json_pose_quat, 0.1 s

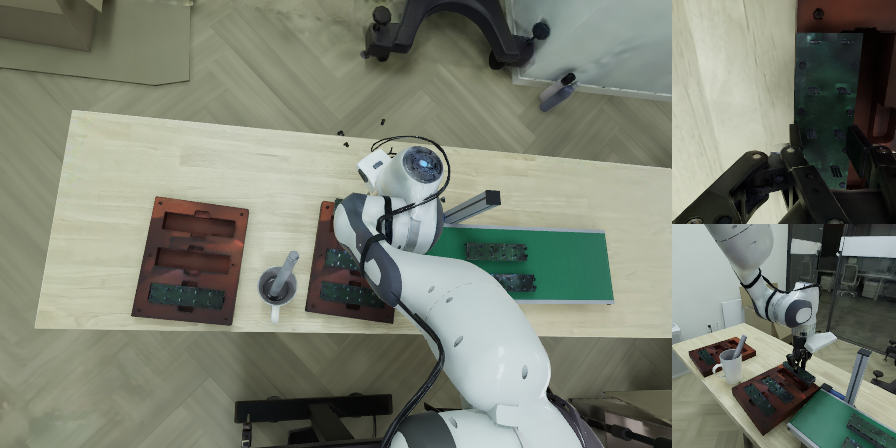R 676 -55 72, 0 -1 -100, -99 17 0, 39. Camera 454 204 1004, 20 -18 -96, -3 -98 18
{"arm": {"position": [0.676, -0.055, 0.072], "rotation": [0.003, 0.645, -0.764, 0.004], "gripper": 0.039}}

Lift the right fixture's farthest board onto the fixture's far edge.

{"arm": {"position": [0.673, -0.054, 0.065], "rotation": [0.003, 0.645, -0.764, 0.001], "gripper": 0.000}}
